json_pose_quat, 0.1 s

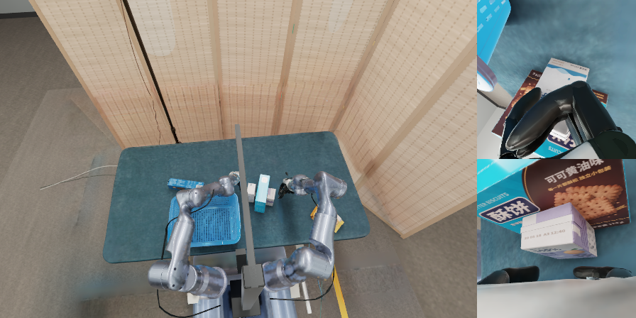R 422 -235 68, -23 68 -70, 83 -24 -50, 36, tips -19 93 117, -34 125 135, -35 78 86, -47 79 69, -62 78 62. L 475 -44 70, -45 -49 -75, 89 -25 -37, 37, tips 21 94 117, 39 126 133, 37 79 83, 48 81 66, 63 81 57. Camera -137 18 1277, 56 -3 -83, -7 -100 -1
{"right": {"position": [0.422, -0.235, 0.068], "rotation": [0.377, -0.782, -0.488, -0.090], "gripper": 0.036, "thumb": [-0.019, 0.093, 0.117], "index": [-0.034, 0.125, 0.135], "middle": [-0.035, 0.078, 0.086], "ring": [-0.047, 0.079, 0.069], "little": [-0.062, 0.078, 0.062]}, "left": {"position": [0.475, -0.044, 0.070], "rotation": [0.041, 0.708, 0.611, -0.352], "gripper": 0.037, "thumb": [0.021, 0.094, 0.117], "index": [0.039, 0.126, 0.133], "middle": [0.037, 0.079, 0.083], "ring": [0.048, 0.081, 0.066], "little": [0.063, 0.081, 0.057]}}

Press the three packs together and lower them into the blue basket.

{"right": {"position": [0.423, -0.229, 0.064], "gripper": 0.019, "thumb": [-0.017, 0.096, 0.112], "index": [-0.034, 0.118, 0.133]}, "left": {"position": [0.472, -0.049, 0.065], "rotation": [0.037, 0.709, 0.612, -0.349], "gripper": 0.019, "thumb": [0.018, 0.096, 0.111], "index": [0.039, 0.119, 0.131]}}
